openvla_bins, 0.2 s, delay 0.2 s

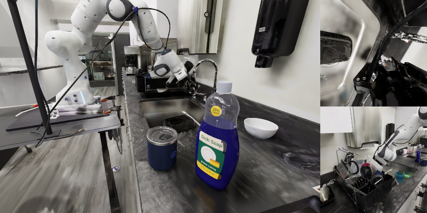R 239 -114 1030, 60 62 51, 53 -78 32, 48. Camera 464, 0 -94 -33

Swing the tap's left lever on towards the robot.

128 128 128 129 128 128 138
